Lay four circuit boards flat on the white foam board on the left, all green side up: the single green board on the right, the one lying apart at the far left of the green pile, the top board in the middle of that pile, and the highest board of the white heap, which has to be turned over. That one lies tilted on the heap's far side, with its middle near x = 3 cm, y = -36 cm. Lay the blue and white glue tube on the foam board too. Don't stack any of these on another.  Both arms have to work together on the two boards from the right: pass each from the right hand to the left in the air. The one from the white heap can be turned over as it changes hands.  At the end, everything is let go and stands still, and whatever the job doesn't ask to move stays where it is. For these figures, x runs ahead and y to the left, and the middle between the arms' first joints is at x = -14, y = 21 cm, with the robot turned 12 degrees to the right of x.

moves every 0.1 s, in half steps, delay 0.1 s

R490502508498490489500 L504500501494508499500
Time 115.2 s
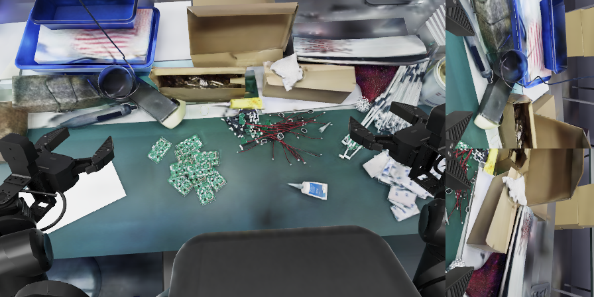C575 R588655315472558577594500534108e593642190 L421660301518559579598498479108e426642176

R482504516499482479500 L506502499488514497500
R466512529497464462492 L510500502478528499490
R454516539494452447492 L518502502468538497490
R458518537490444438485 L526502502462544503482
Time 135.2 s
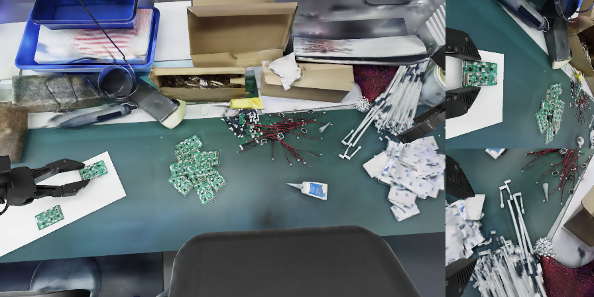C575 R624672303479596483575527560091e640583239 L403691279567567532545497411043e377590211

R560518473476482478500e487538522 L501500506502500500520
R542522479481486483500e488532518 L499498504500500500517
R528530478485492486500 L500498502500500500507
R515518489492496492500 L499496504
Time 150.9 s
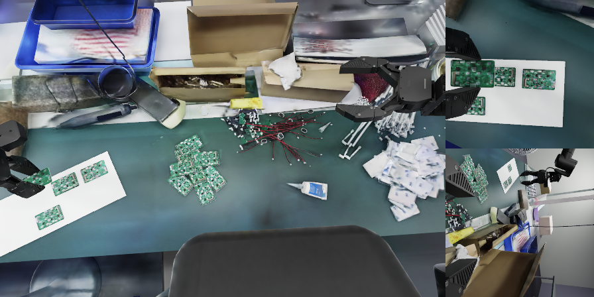C575 R562639320407531519521501598091e642582232 L377678270503600494546493411043e376573201

L447572455507502506490
L465558465503498503490
L485538486
L493526488
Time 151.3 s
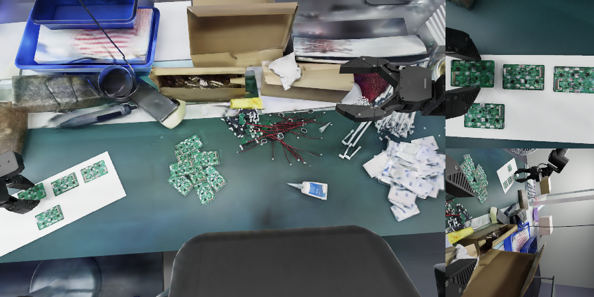C575 R562639320407531519521500598091e642582232 L367691262500600501545501411043e377572198

L499512498500500500520
L499506498500500500520
L498502500500500500517
L500502500500500500507
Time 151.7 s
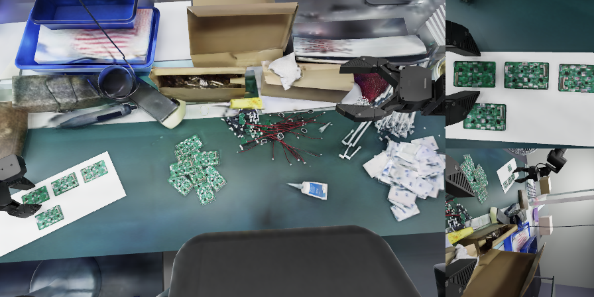C575 R562639320407531519521500598091e642582232 L367694262500600501545501411058e377573199

hold
hold
hold
L504484499
L510468500499502498500
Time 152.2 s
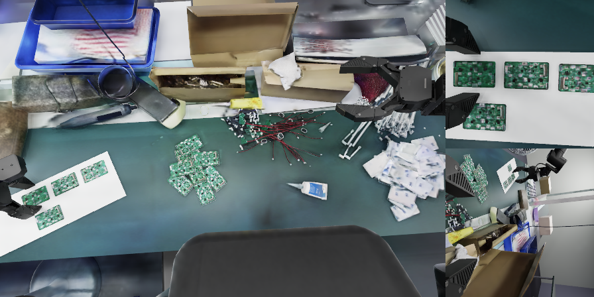C575 R562639320407531519521500598091e642582232 L367693262500600501545501411062e377573199

L544448504500508490500
L576438510502514484500
L604444512500518482500
L620454514503518480500
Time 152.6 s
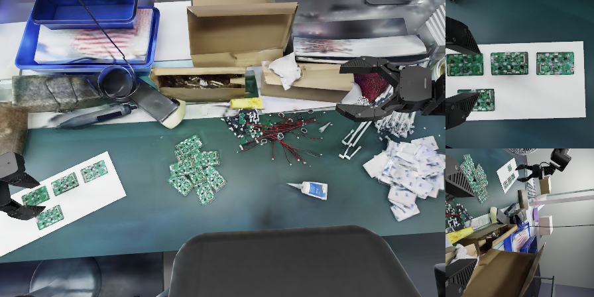C575 R562639320407531519521500598091e642582232 L378684262508600499539496408062e378569196

L629464510503518478500
L628470507501518478500
L629476510501518480500
L631480510503518480500
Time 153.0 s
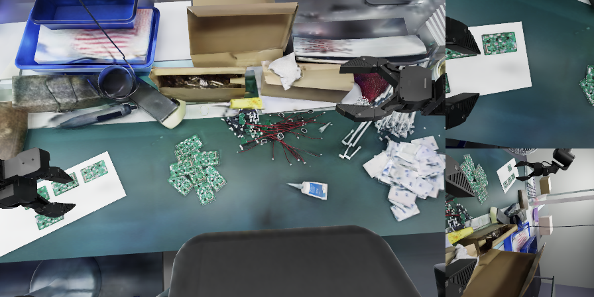C575 R562639320407531519521500598091e642582232 L404678263524597498527492404062e378568196

L632482506502516482500
L630486506502516482500
L634488507502516482500
L632490506502516484500
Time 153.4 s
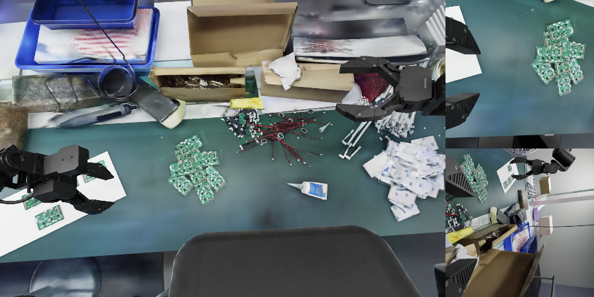C575 R562639320407531519521500598091e642582232 L432675265536593496515490402062e376573202

L632490506504516484500
L632490506504514484500
L630492506502514484500
L632492506504514484500
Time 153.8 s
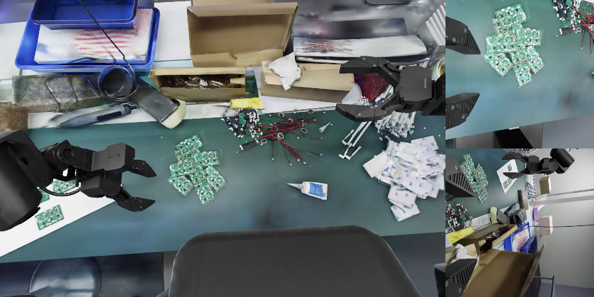C575 R562639320407531519521500598091e642582232 L459674266546588493504490401062e377585214

L630494506503512486505
L631494502503512486505
L631494504503510486500
L631496504503510488500e567598573
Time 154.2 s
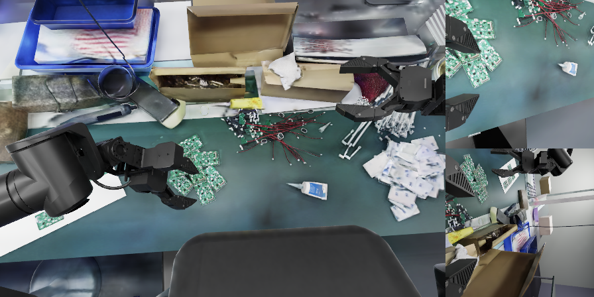C575 R562639320407531519521500598091e642582232 L486673267554584490494492400066e383602230

L630498506504510491500e580598570
L633498504503508488500
L630502508504508491500
L626506507504508493500
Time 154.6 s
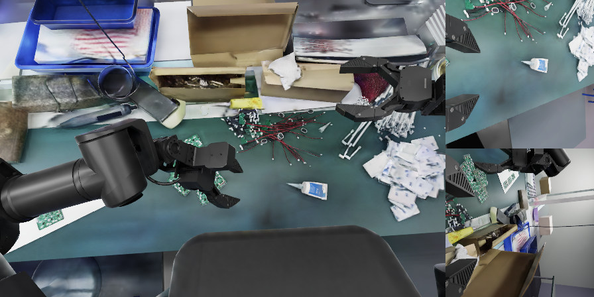C575 R562639320407531519521500598091e642582232 L514673268560579488487495401067e400620245

L626506507504506493500
L626510507503506495500
L620514506503506497500
L611518508504504499500e607530525
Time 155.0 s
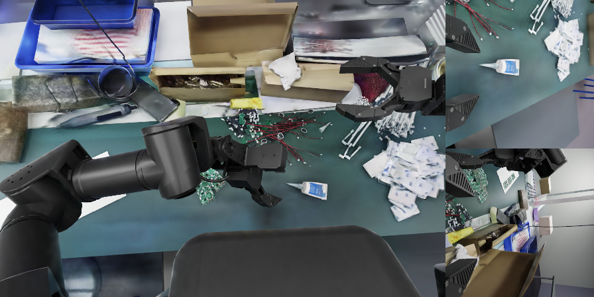C575 R562639320407531519521500598091e642582232 L540674268563576487482498402067e421629256

L576522508e576522510
L548524497
L518518502
L506506501
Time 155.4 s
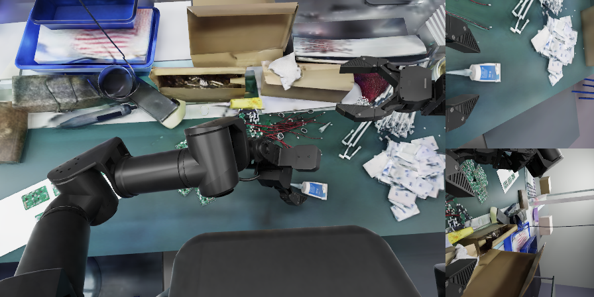C575 R562639320407531519521500598091e642582232 L555678269563577487481500402067e436633259

hold
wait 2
L508512500
L519524498
L532544493500498500500
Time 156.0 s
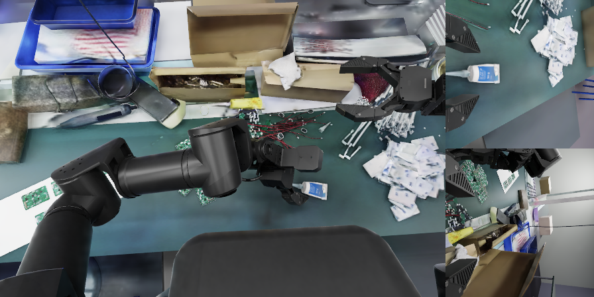C575 R562639320407531519521500598091e642582232 L556680270563577488481500402067e437634259

L541558493
L533552489
L522538493
L515522499
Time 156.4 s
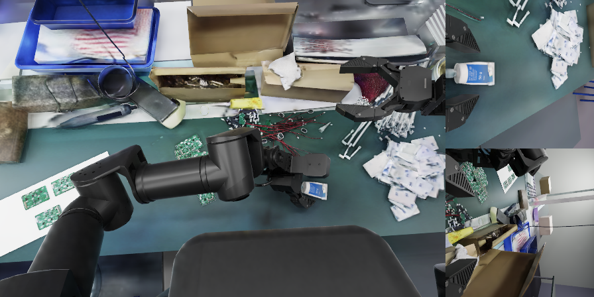C575 R562639320407531519521500598091e642582232 L564689268563576488482500402067e443637257

L509514498
L504508499500498500460
L502504499500498500460
L500502500500500500465
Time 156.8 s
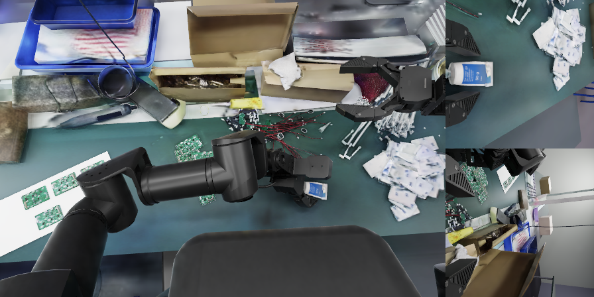C575 R562639320407531519521500598091e642582232 L565692268563577489482500402049e445638256

L500500502500500500484
L500500502500500500490
L500500502500500500490
L493482503500500500490
L489464502
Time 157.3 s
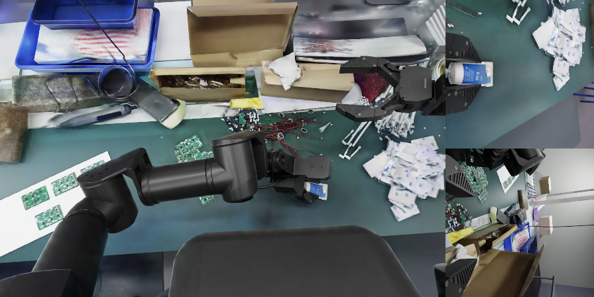C575 R562639320407531519521500598091e642582232 L565692268563577489482500402034e444638256

L455438506503504495490
L422424508506506491490
L390434513506502491490
L379444507506502491490
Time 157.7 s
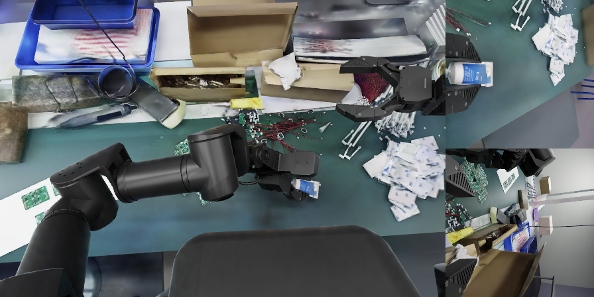C575 R562639320407531519521500598091e642582232 L553681269565575489480502402034e432634256

L371460507506500491490
L370466500504500491490
L367476499501496494490
L366480501501494494490
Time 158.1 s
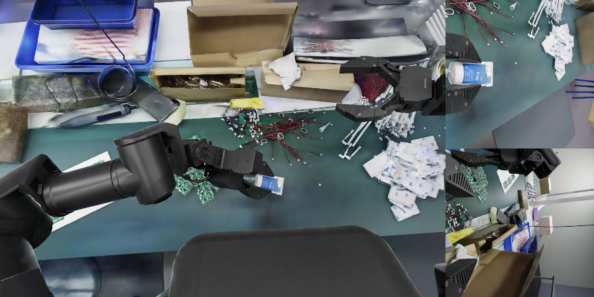C575 R562639320407531519521500598091e642582232 L526673270570571491481507402034e404625245

L367486499501492494490e401428399
L363492499501490496490e415416398
L363494497499488498490
L363498499498486500490
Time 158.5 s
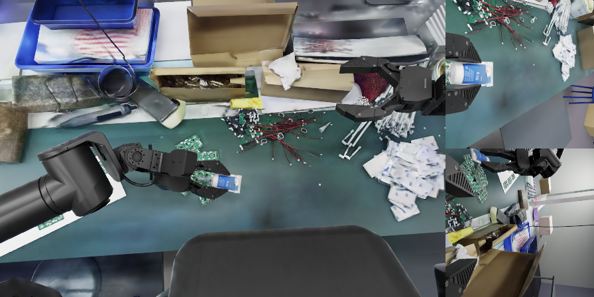C575 R562639320407531519521500598091e642582232 L499670270573568496487508401034e384608226

L362504501498482501490
L361508498498480501490
L359510496495478503490
L358516491493476504490
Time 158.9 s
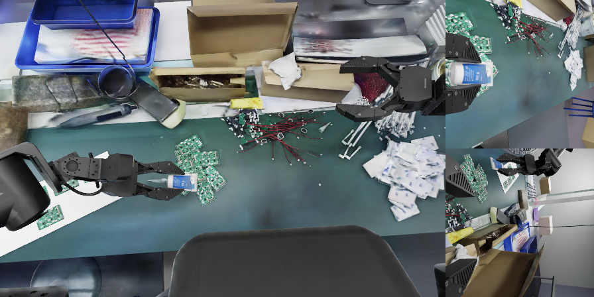C575 R562639320407531519521500598091e642582232 L471670270573568505499508400034e376585213

L360520492495472505490
L359524489493470504490
L360530486490468506490e507446497
L361536488491466510490e506458501
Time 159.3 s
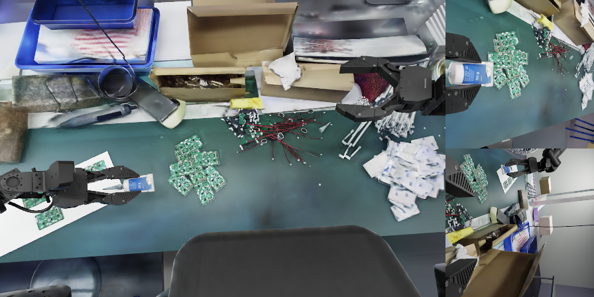C575 R562639320407531519521500598091e642582232 L442673269570569516519504402034e376570207

L373550482491466512490
L383560483491464510490
L419560485492474506490
L455556489495484503490
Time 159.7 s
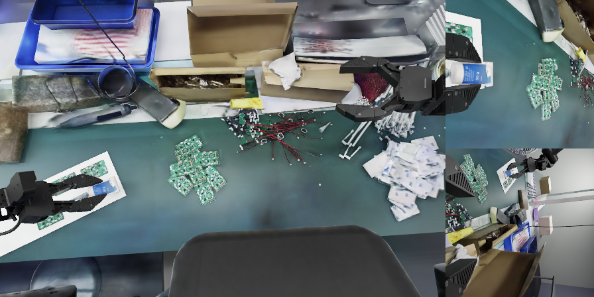C575 R562639320407531519521500598091e642582232 L418683266559575528542501409034e377567207

L484538496500492502490
L492524498
L498510501500500500530
L498506500500500500530
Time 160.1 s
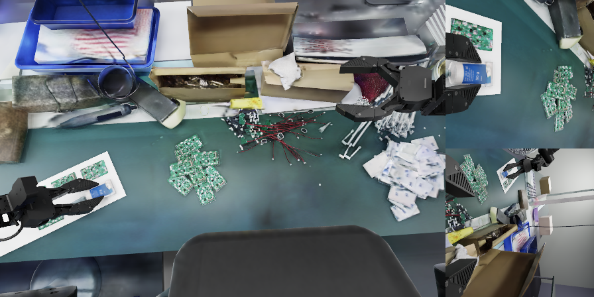C575 R562639320407531519521500598091e642582232 L414690266557577531547501412036e376571208

L500502498500500500523
L502500499500500500509
hold
hold
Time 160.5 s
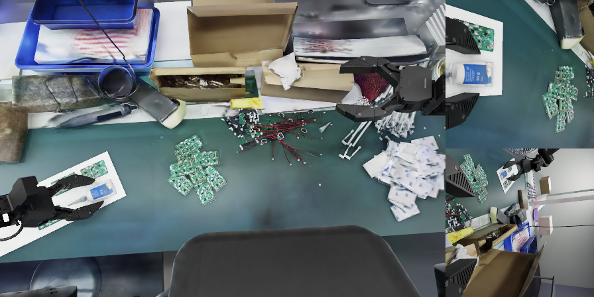C575 R562639320407531519521500598091e642582232 L413691266557577531547501412062e376571208

hold
L500482498
L500462498
L501424488
L507394477
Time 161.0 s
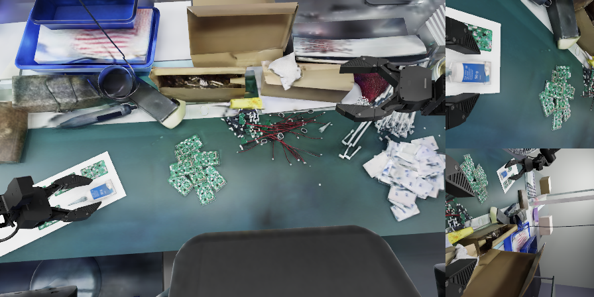C575 R562639320407531519521500598091e642582232 L413685265556577530547501412063e377566207

L513390452
L522400431
L517428444
L510448467
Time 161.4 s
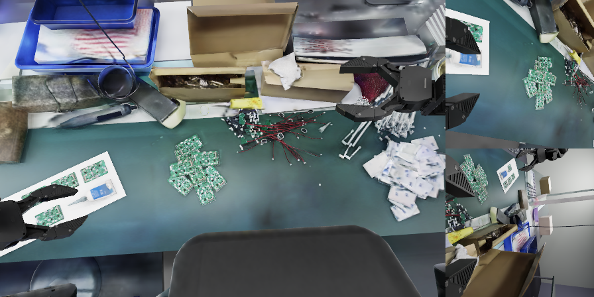C575 R562639320407531519521500598091e642582232 L416665255556577530547501411063e384545203

L505472487
L501492496
hold
hold
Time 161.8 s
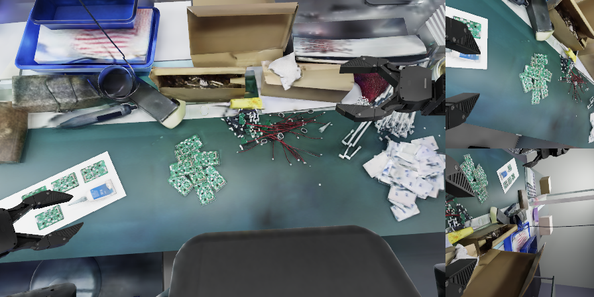C575 R562639320407531519521500598091e642582232 L417660252556577531547501412063e387540202

hold
hold
hold
hold
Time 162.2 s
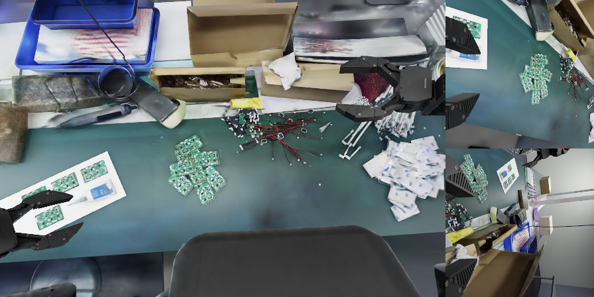C575 R562639320407531519521500598091e642582232 L417660252556577531547501412063e387540202

hold
hold
hold
hold
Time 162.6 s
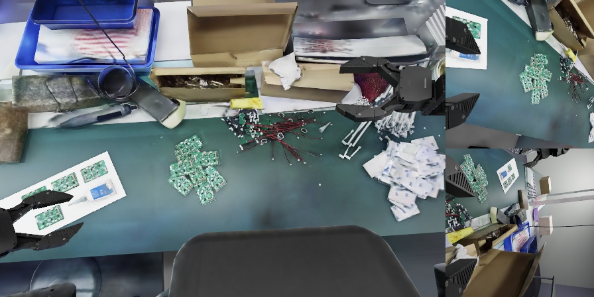C575 R562639320407531519521500598091e642582232 L417660252556577531547501412063e387540202

hold
hold
hold
hold
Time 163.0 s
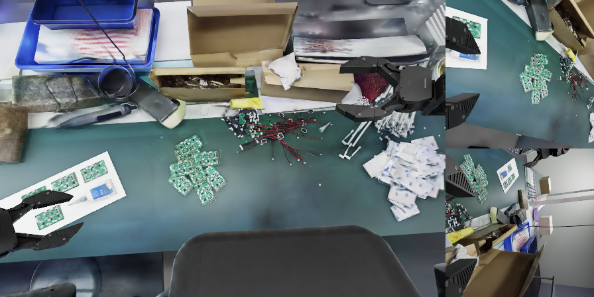C575 R562639320407531519521500598091e642582232 L417660252556577531547501412063e387540202

done
